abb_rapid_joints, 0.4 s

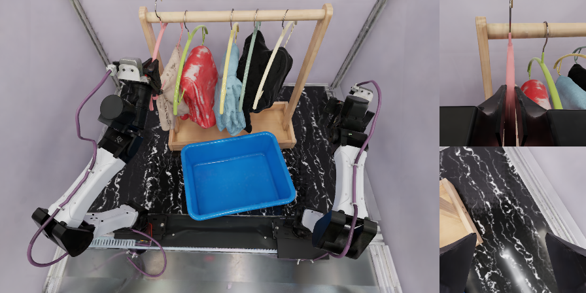R joints -15 64 63 -30 11 6, 323 -418 271, 77 -39 -50, -46 -89 0, 88. L joints -29 61 67 18 -18 8, 338 190 513, 91 -14 39, -15 -99 0, 11. Camera -194 -18 972, 50 3 -87, 3 -100 -1
T_ROB_R: MoveAbsJ [-15.2,64.5,62.8,-29.7,10.6,6.4], vmax, fine, tool0;
T_ROB_R: g_MoveTo 87.8;
T_ROB_L: MoveAbsJ [-28.6,60.5,66.6,17.7,-18.2,7.7], vmax, fine, tool0;
T_ROB_L: g_MoveTo 11.3;

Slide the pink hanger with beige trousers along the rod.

T_ROB_L: MoveAbsJ [-28.6,60.7,59.3,23.7,-18.1,7.3], vmax, fine, tool0;
T_ROB_L: g_MoveTo 0.0;
